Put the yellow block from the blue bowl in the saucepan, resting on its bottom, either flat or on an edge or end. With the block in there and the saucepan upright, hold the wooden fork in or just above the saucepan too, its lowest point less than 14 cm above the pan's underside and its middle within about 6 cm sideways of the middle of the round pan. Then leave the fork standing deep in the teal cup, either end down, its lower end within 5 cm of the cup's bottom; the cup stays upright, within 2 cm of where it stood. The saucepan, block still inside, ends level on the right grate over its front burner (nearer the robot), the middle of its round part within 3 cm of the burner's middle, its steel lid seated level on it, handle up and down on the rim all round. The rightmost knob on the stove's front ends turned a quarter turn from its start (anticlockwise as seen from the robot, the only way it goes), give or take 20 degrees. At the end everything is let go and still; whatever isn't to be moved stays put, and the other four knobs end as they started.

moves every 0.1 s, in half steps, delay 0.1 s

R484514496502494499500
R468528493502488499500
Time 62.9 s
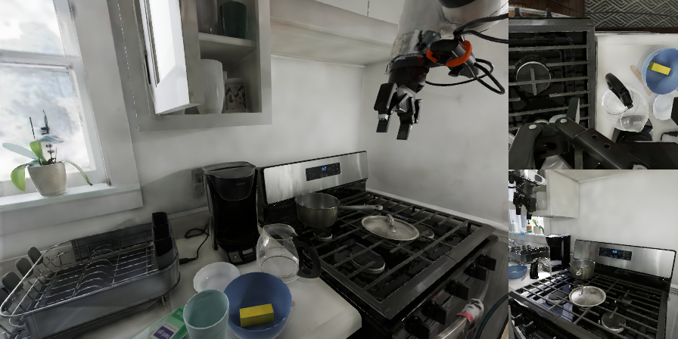C513 R584514371479597488415476454088e677462290

R439554487505476497495
R418576483506466499495
R396596480508456498492
R385606477508452498500
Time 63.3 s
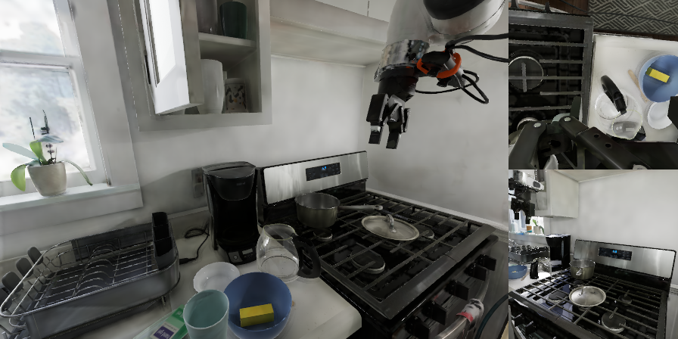C513 R574523368482598489421479442082e674460295

R378612476507450496493
R375612476507448496500
R373612477507448496493
R372610479507446496500
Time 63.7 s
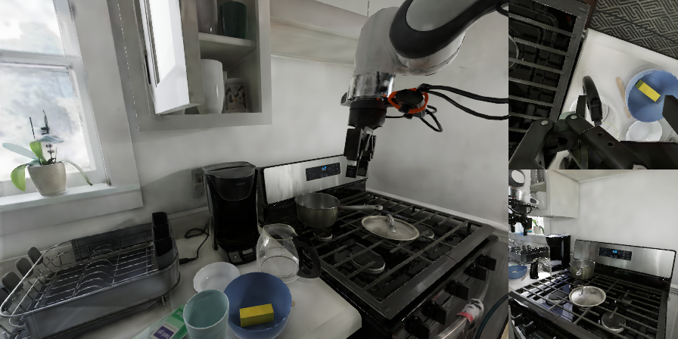C513 R557540363487599489438484424075e665455305

R370608483509446495493
R366606485509446495500
R364606484509446495494
R362608485509446495500
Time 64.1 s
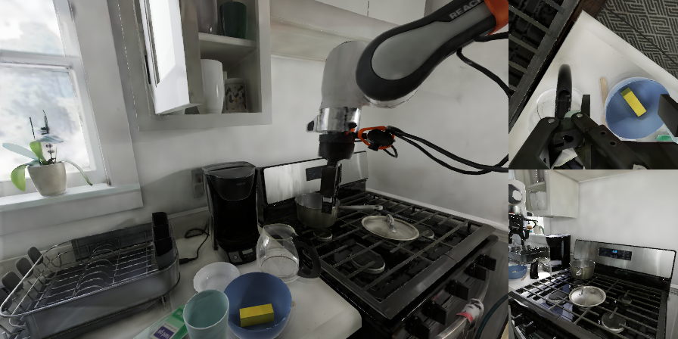C513 R540556359492599492459489409068e649453318

R361608484509446495493
R358610483507446496500
R357610481507446496493
R355610482507446496500
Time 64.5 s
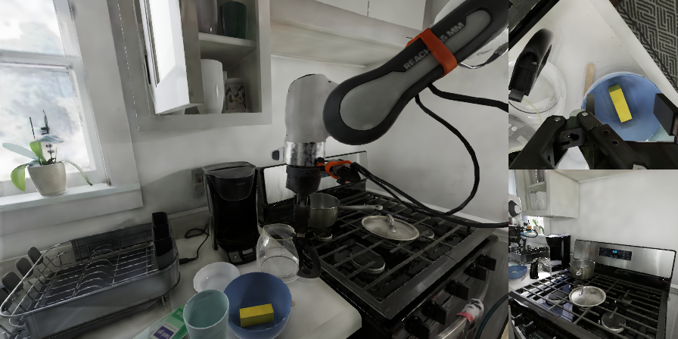C513 R523572355497600496484495401060e631457331

R364602484505450497495
R372594487506456499500
R394574492504464500500
R413556497504472500500
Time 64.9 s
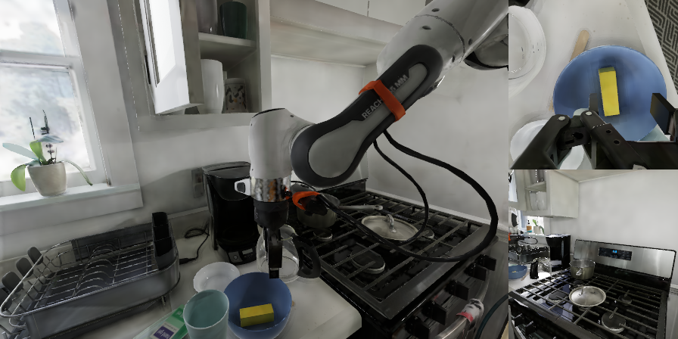C513 R507587351500600499506499400055e614466341

R440532505503480501500
R462512510503488501500
R479500515503492501500
R487494514
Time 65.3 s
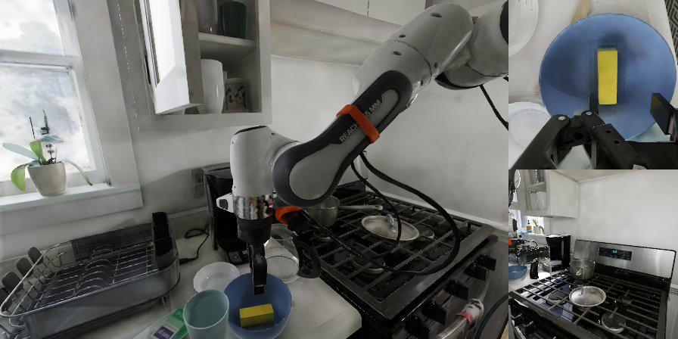C513 R500592350500600498513498401055e607472344

R494492513
R495494512
R498496508
R500498504
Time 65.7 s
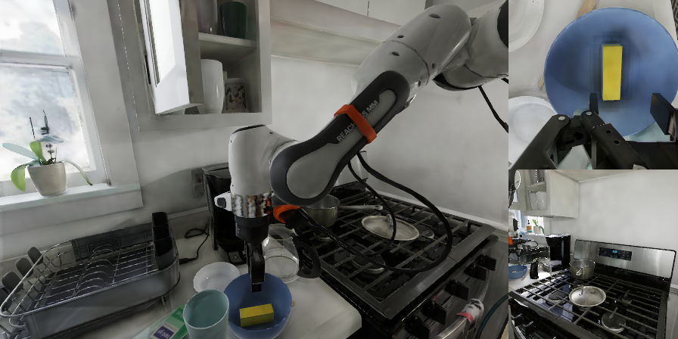C513 R499591351500600499515499401055e606472344

hold
hold
hold
hold
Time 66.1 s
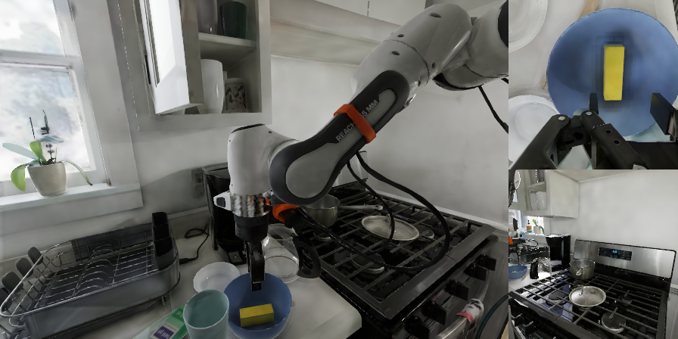C513 R499591351500600500515500401055e606473344

hold
R500524500
R500546500
R499580498
R495604496
R493612495
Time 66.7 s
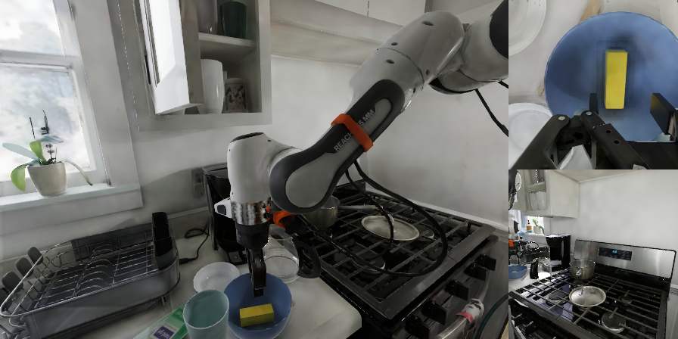C513 R500599352502600500517500401055e603475345

R492612493
R492594493500504504500
R490576494500504504500
R488544495500506504500
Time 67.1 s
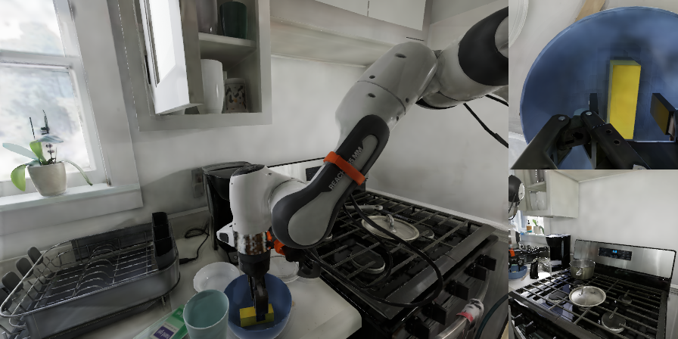C513 R501615351503600500518499402055e598482347

R486520496501506506500
R487504498501506506500
R487496498501506506500
R490496499500506504500
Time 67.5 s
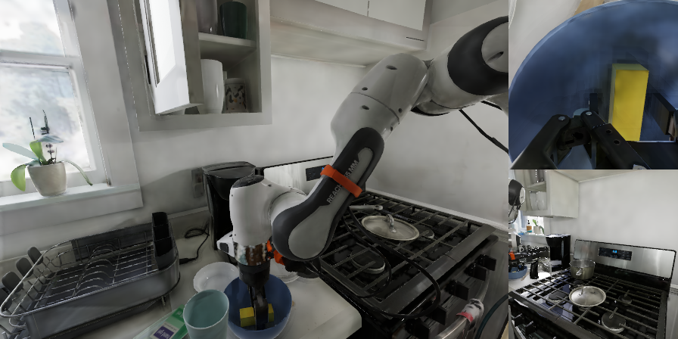C513 R500618351503600500519499402055e596484348

R492496498500506504500
R495498499500506504500
hold
hold
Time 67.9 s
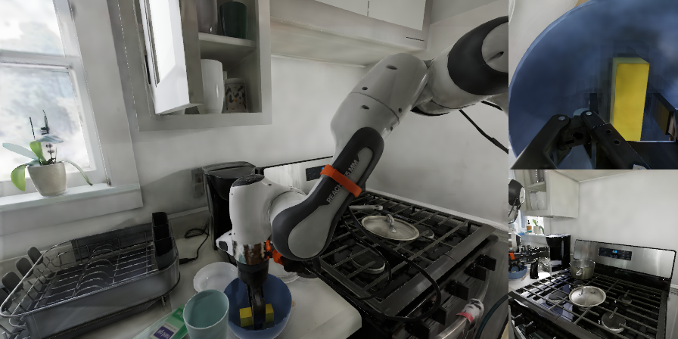C513 R499618351500600500516500401055e596484348

R505502497
R505502497
R506502499
R504500500
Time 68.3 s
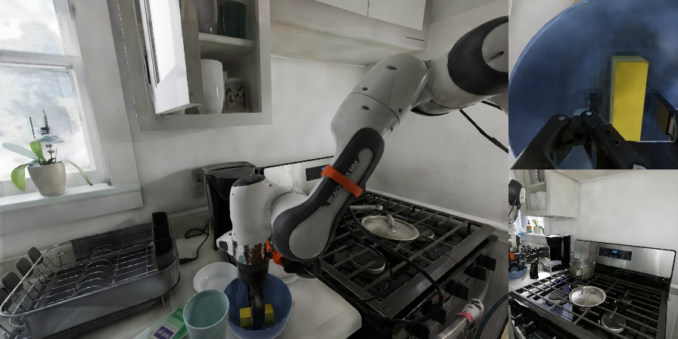C513 R499618351500600500516500401055e596484348

hold
hold
R501496502
R501496502
R501496502
R501496502
R501496502
R501496502
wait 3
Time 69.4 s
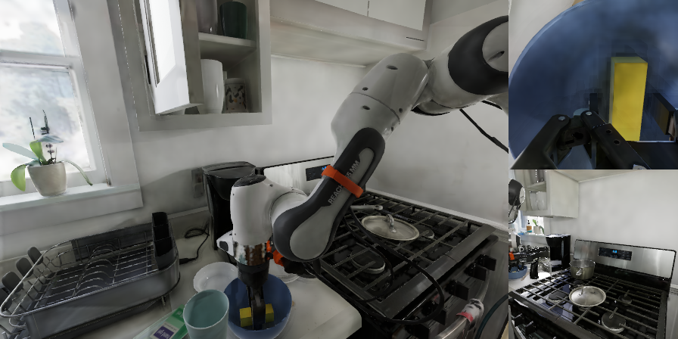C513 R499618351500600500516500401055e596484348

hold
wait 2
R502500499500500500460
R502500499500500500460
R502500499500500500460
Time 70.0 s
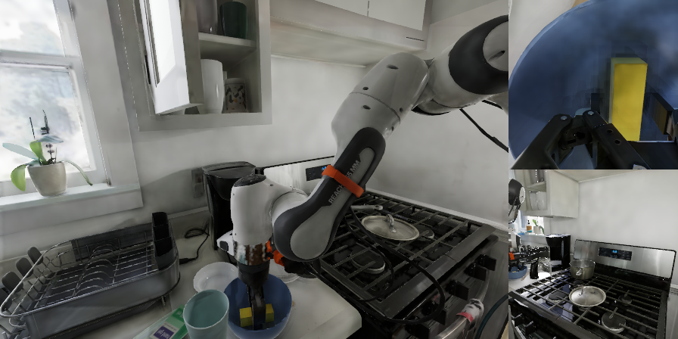C513 R499618351500600500516500401043e596484348

R500500500500500500460
R500500500500500500466
R500500500500500500473
R500500500500500500473
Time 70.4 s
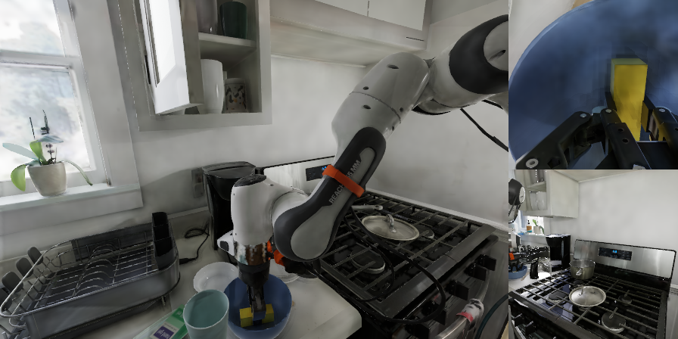C513 R499618351500600500516500401027e596483347

R500500500500500500473
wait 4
R500476500
R500452500
R500408500
R505372497
R510340497
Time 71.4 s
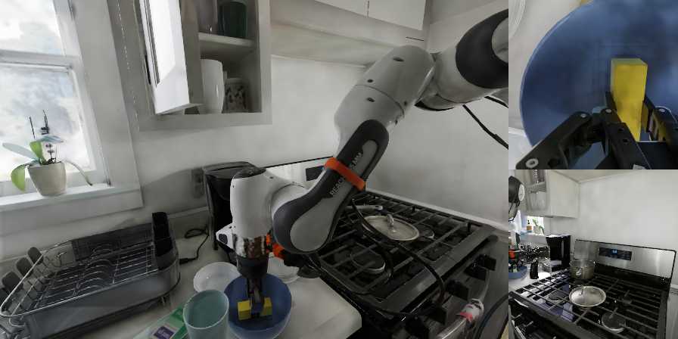C513 R498609352499600502515502401027e600479346

R515322498
R532326519495502496490
R545336541494506497490
R566372577494514497490
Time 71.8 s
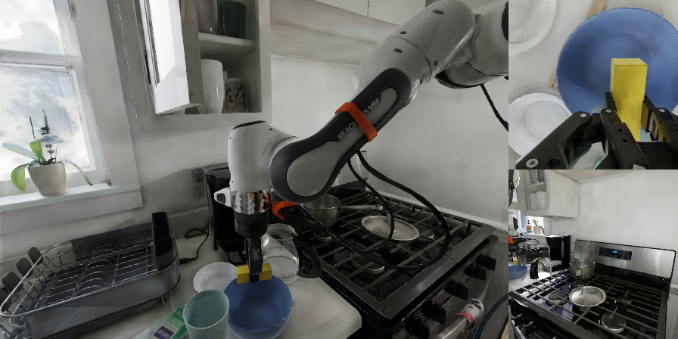C513 R500583356499600503512503401027e610470343

R581406603495518499490
R594450621493520500490
R599478630493522500490
R600496632492524498490
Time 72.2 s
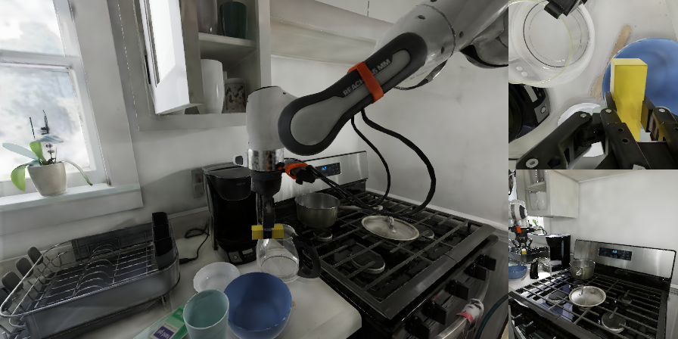C513 R512571375500600503499503400027e620463342

R597500631493524500490
R591500628494524501490
R588498627495522503490
R583496627495522503490
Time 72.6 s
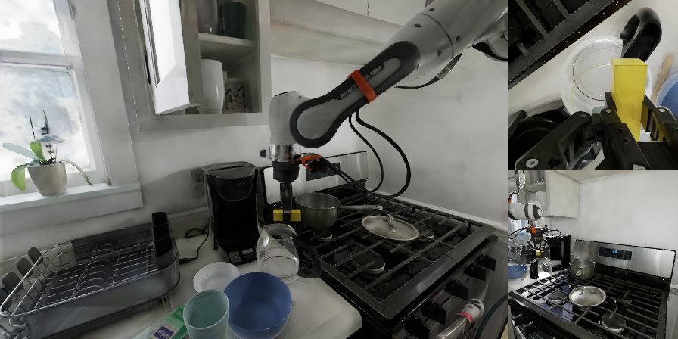C513 R529572398502600502484502401027e626461345

R580496629496524505490
R579496632496524505490
R576498634494524506490
R570496637495524507490
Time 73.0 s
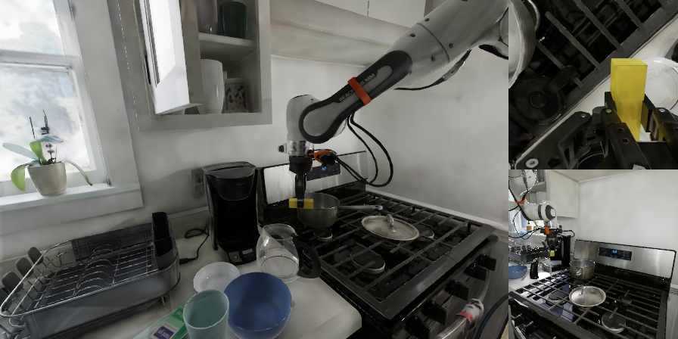C513 R545572420503600502469503405027e629461348

R566496642495522507490
R563500644494522506490
R560506648494522506490
R553510638493522504490
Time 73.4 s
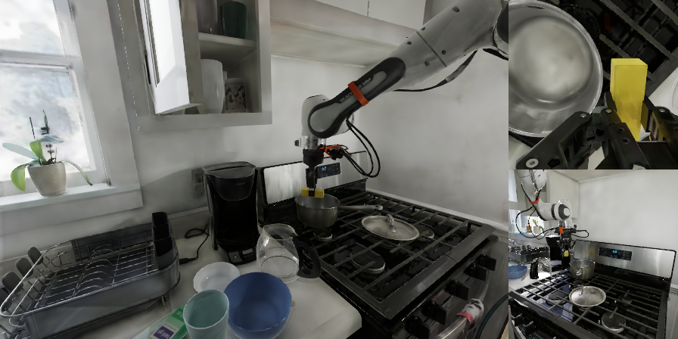C513 R560570441502600503456503410027e632462353

R546512631493520504490
R528510604492514502490
R514510584492510502490
R495508551492502502490
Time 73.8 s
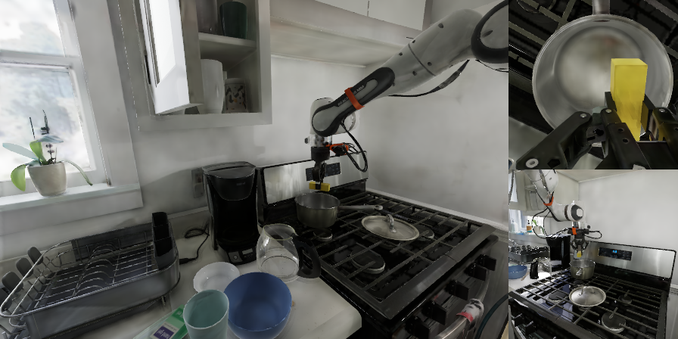C513 R570570458502600503445504416027e632466360

R481508527493498504490
R475508512493496504490
R475506505493496504490
R476506502493496504490
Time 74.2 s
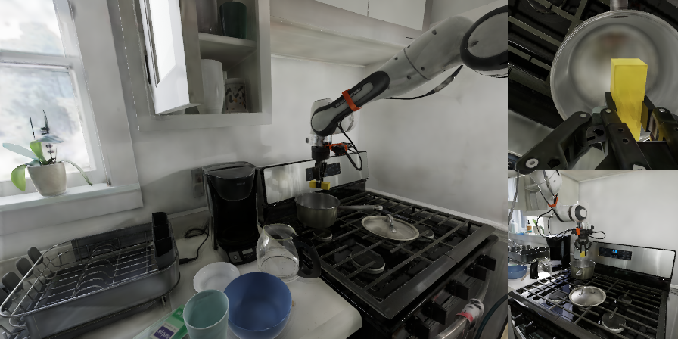C513 R571571461502600503444504417027e631468363

R478506501493496504490
R479506503493496504490
R483504503497496502490
R490502503
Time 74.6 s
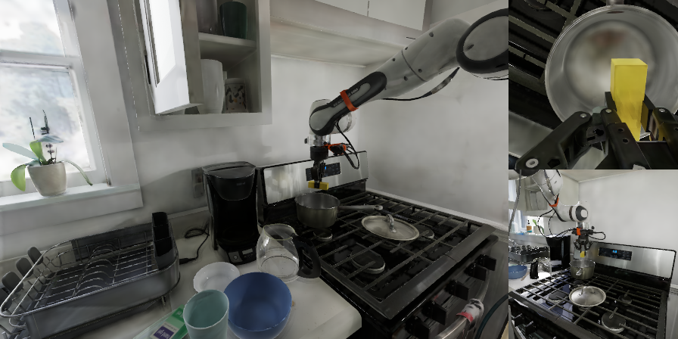C513 R569571461500600500445500416027e631469364

R496500500
hold
hold
R503498498
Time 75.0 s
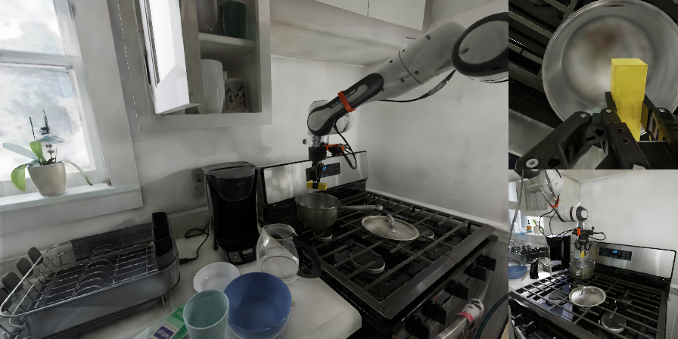C513 R568571462500600500446500416027e630469365

R503498498
R503498498
R503498498
R503498498
R503498498
R503498498
R503498498
R503498498
R503498498
R503498498
R503500498
R503500498
R503500498
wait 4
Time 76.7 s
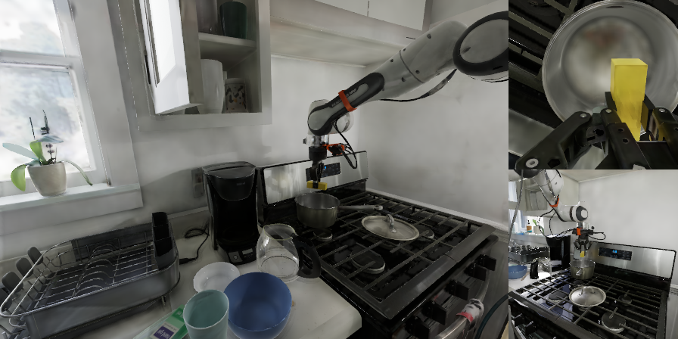C513 R568571461500600500446500416027e630469365

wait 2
R500520500
R500540500
R500574500
R496602505
R493624508
R493638511
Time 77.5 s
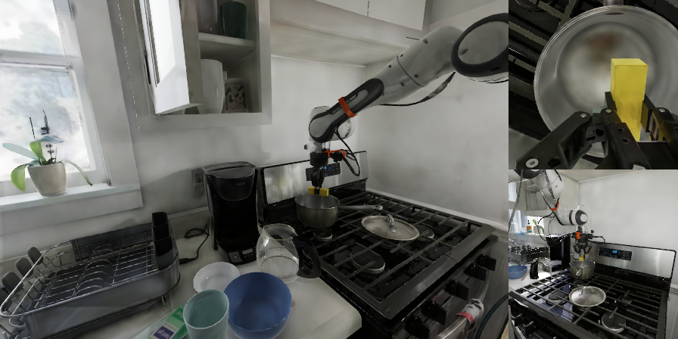C513 R569582460501600499446499416027e629471367

R492630514
R490618515
R491592517
R489572518
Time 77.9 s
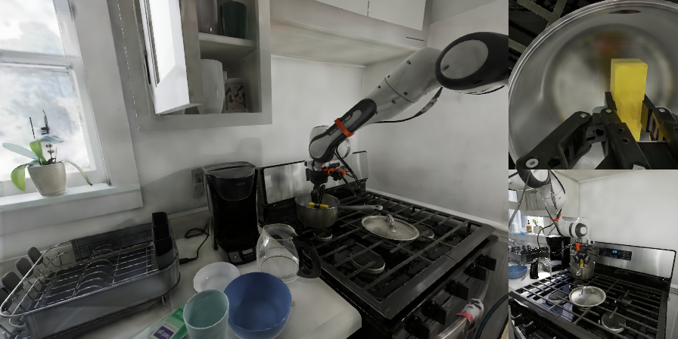C513 R570599459500600498446499416027e627476372

R489558518
R491552517
R490538515
R490528515
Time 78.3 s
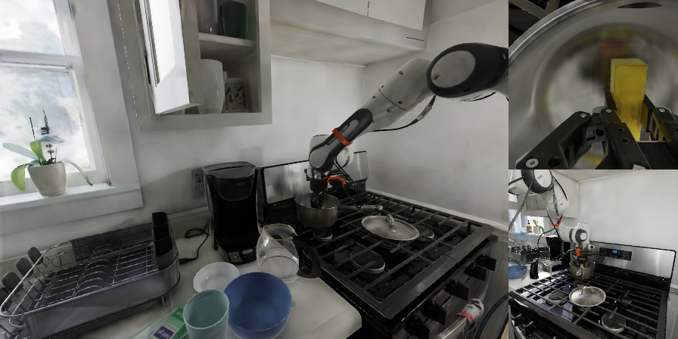C513 R569606459500600498445498416027e625479374

R490518515
R490514515
R490512515
R490512515
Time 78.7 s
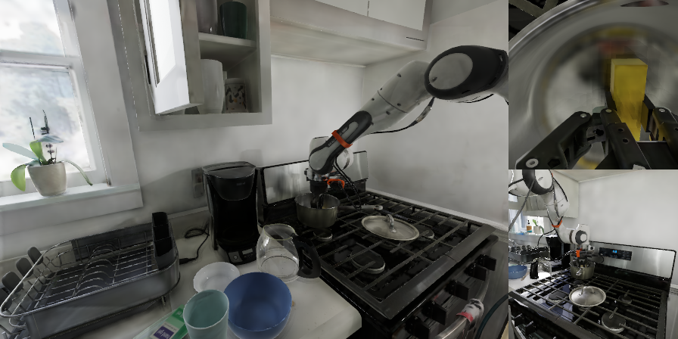C513 R569607460500600498446499416027e625480375

R492512514
R493510511
R493506508
R497502506
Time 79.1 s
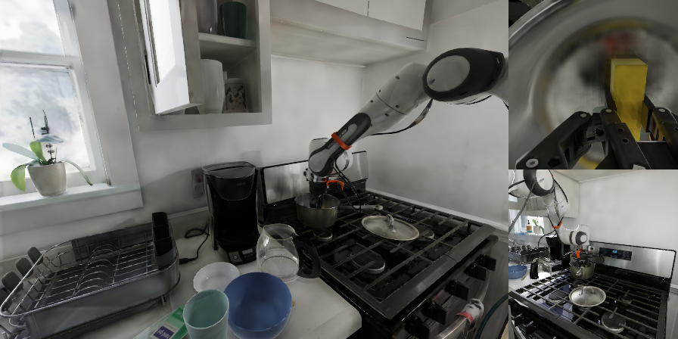C513 R569608461500600500447500415027e624481376

hold
hold
hold
hold
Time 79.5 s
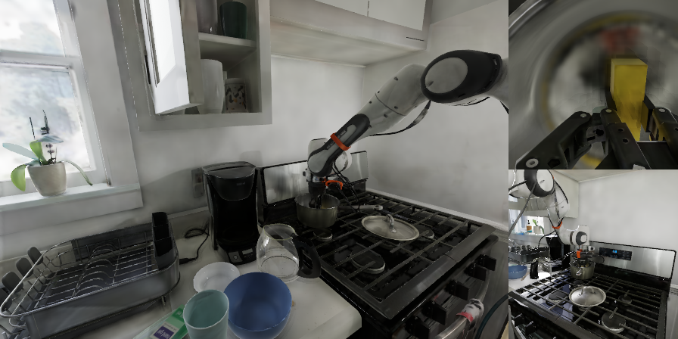C513 R568608462500600500446500416027e624481376

hold
R501500497498500501519
R501500497498500501519
R501500497498500501519
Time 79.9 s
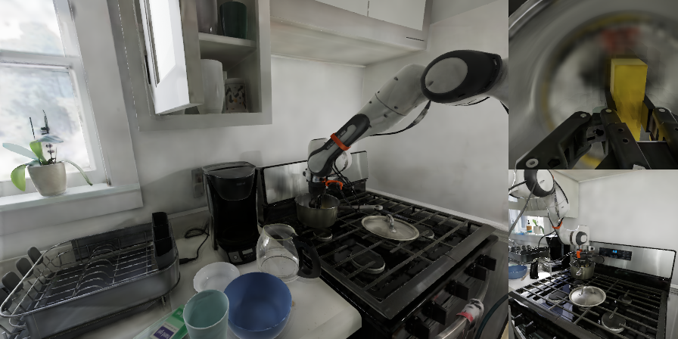C513 R568608462500600500446500416033e624481376

R501500497498500501513
hold
hold
hold
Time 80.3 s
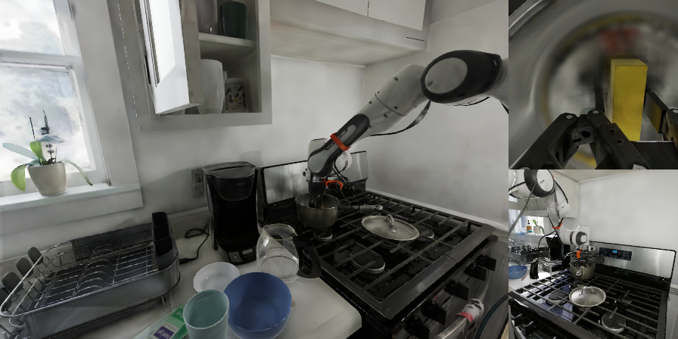C513 R569608462500600500445500416046e624481376

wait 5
R498476497
R498452497
R499410498
R498374497
R498342489
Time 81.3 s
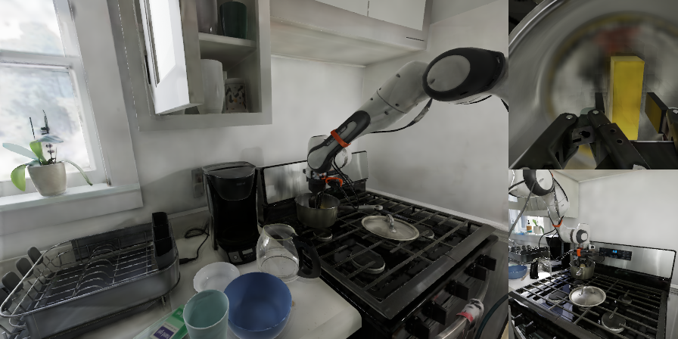C513 R568601462500600499445500416046e625478373

R499324482
R487344443499494503500
R475370406500492504500
R463422364499488505500
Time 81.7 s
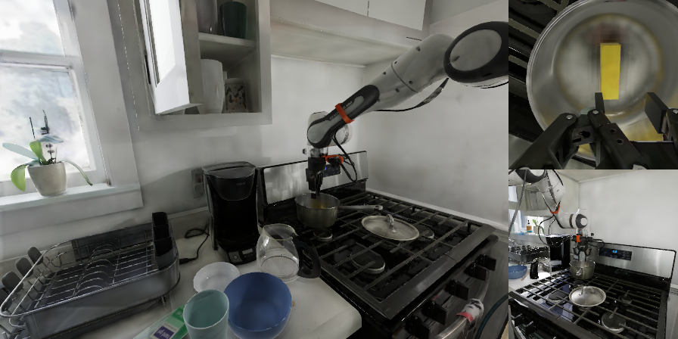C513 R565577459499600499446499416046e629470365

R460464336499486505500
R461490321499486505500
R463502320502488508500
R465502324505490509494
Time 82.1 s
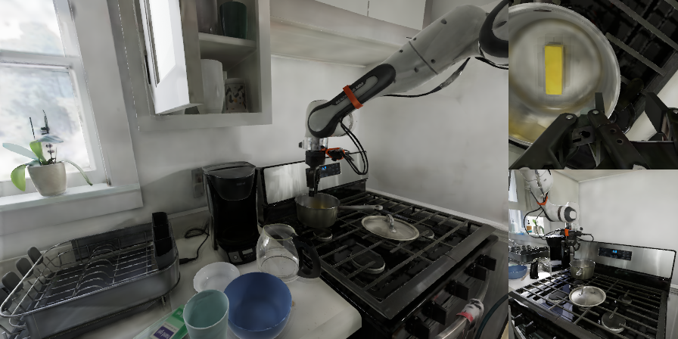C513 R556573435496600496454494412046e632463354

R466500326505492509494
R467496327506492510494
R466494330506492510500
R465496333506492510500
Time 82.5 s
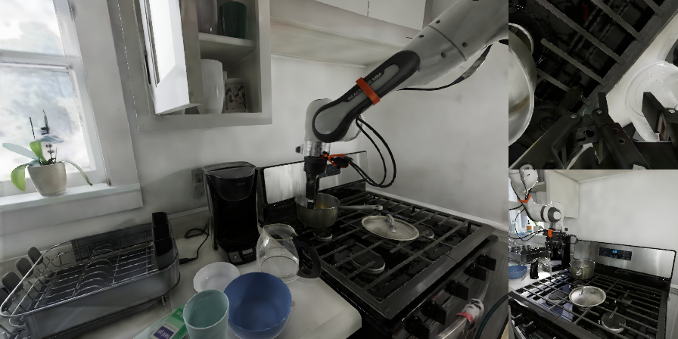C513 R548574410492600495460492409039e635458342

R466496335506492510500
R466496337504492511500
R464496338504492511500
R463500341504492511500
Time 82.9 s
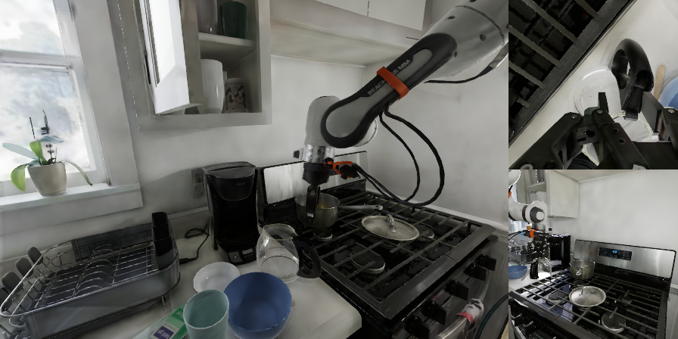C513 R540575384489599493466490406039e638455333

R462502344506492510500
R464530354506494510494
R465556365506494510494
R479600408505498509500
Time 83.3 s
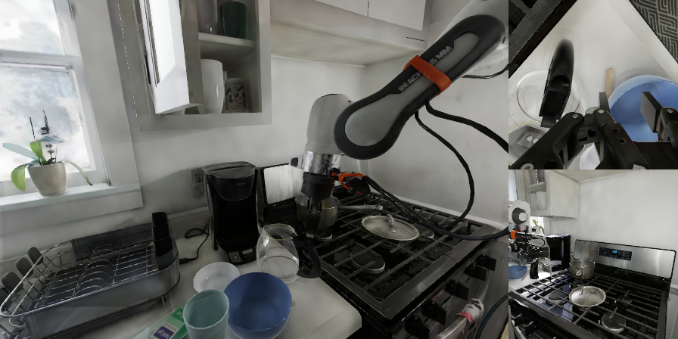C513 R533578360485599493473489404033e637455328

R488634444502500508500
R491646484506502510500
R490644506508502514500
R481622516515502521500
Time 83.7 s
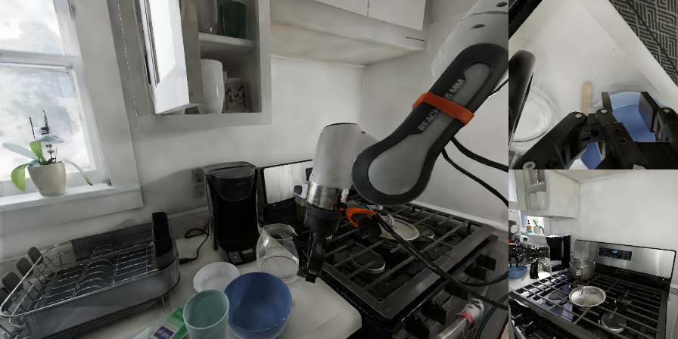C513 R532596353481598495474490404033e630458332

R478600518518502527500
R475576517522504534500
R476560514523502535500
R479542508521502532500
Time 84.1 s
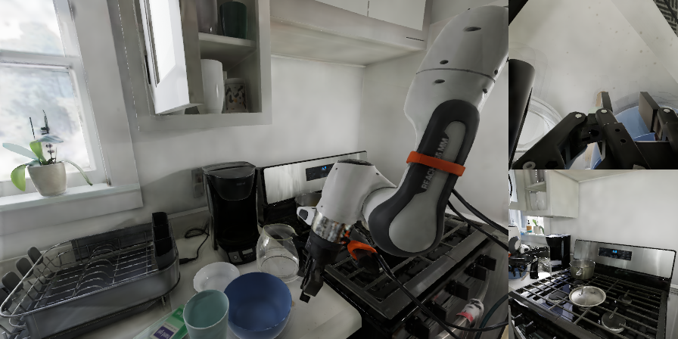C513 R529610358467594505473496404033e618464338

R483530503518500527500
R487516501511500519500
R492506502507500512500
R497498502504502507500
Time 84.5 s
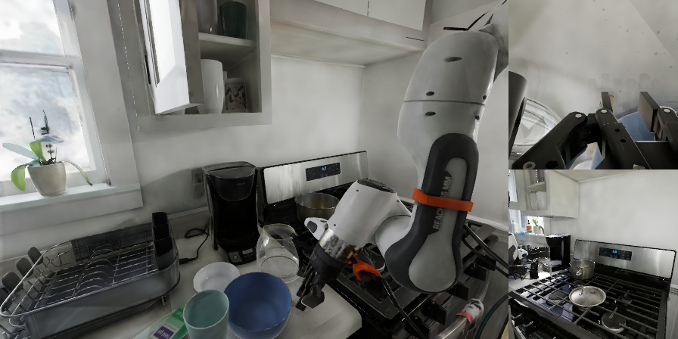C513 R528614358458590511474500404033e609468336

R498492504
R497492499
R496492498
R499494498
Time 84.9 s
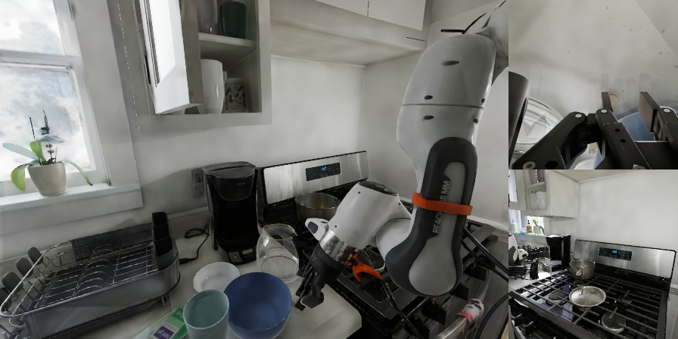C513 R527614359457590512473500404033e608468336

R502496496
R503498498
R504500500
hold
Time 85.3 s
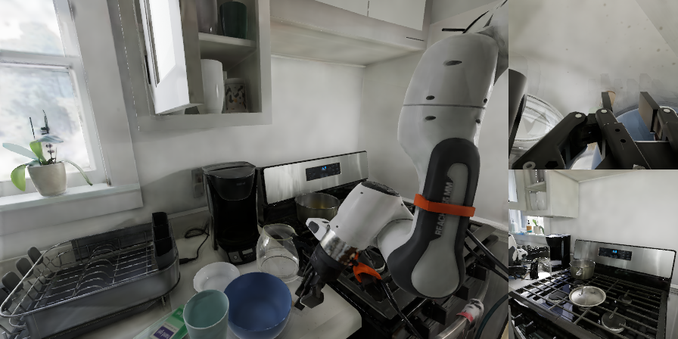C513 R527614358456589513473500404033e608468335

hold
hold
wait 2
R491502505501498506500
R484506509503498512500
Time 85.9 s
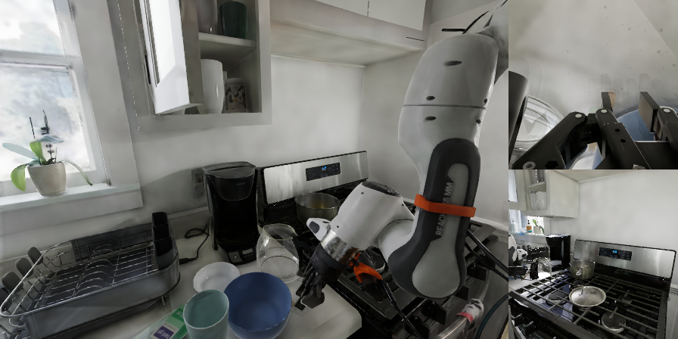C513 R527613358456589513473500404033e608469335

R480514514504498514495
R480522517504498514495
R480526517503496512495
R477524516502496511500
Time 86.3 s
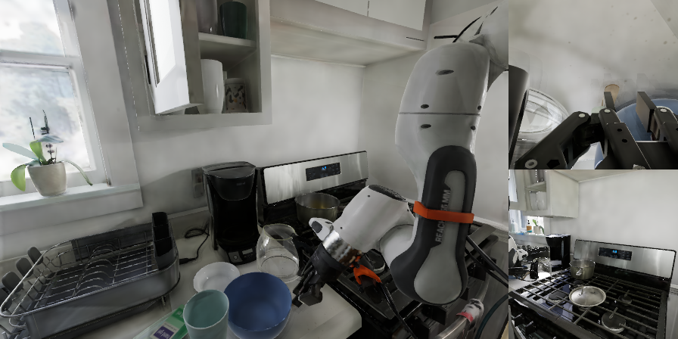C513 R525614360450585515472500404029e605471336

R473520513501496506500
R472518512501496506500
R471516510500496504500
R471516510500496504500
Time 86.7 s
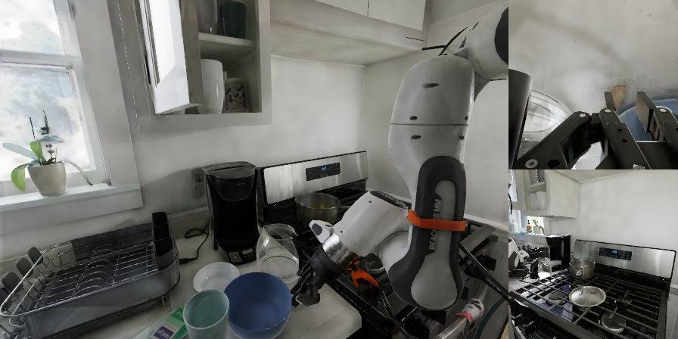C513 R523615362447583516472500404028e602474338

R477514509
R481512507
R485510502
R487510501
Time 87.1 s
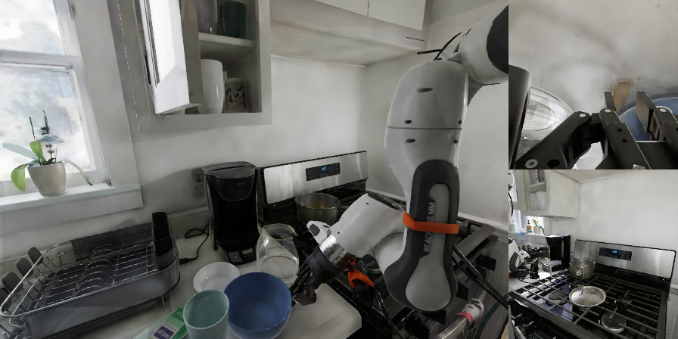C513 R522616363446583516472500404028e601475338

R488510500
R489508502
R494508501
R496504500
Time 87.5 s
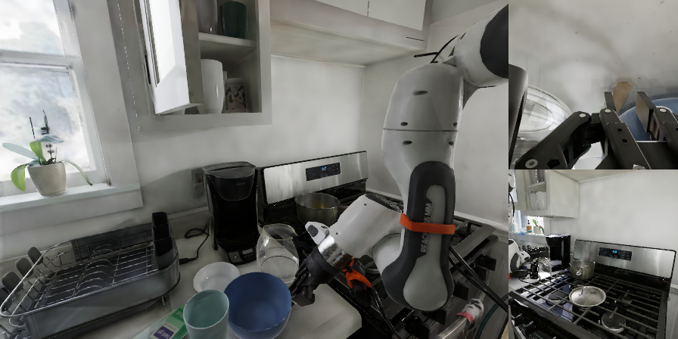C513 R521617363446583515473500404028e600476339

hold
hold
hold
hold
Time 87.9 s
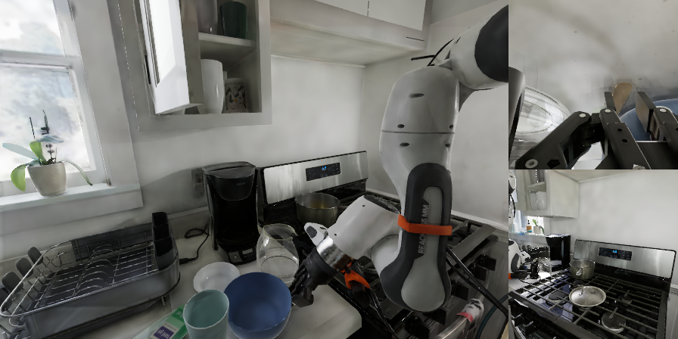C513 R521617363446583515474500404028e600477340

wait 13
R503500501
R503502501
R503506501
R504508502
R504510502
R503510501
R503510501
R501510502
R501510502
R501510502
R501510502
R501510502
R499508503
R499504503
R498502504
